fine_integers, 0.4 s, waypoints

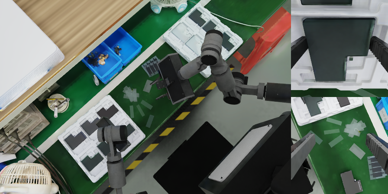R 427 -2 265, 28 38 -88, 91 -40 11, 57. L 436 211 18, 0 -16 -99, 100 -3 0, 65. Camera 268 208 1187, 18 -17 -97, -70 -72 0
42706,-250,26476,-24023,-16131,-6808,5654,43611,21078,1760,21655,21050,-1759,6543

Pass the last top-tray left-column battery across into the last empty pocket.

42653,-186,26366,-23965,-16121,-6831,5560,43746,21056,1762,21719,21093,-1736,8043
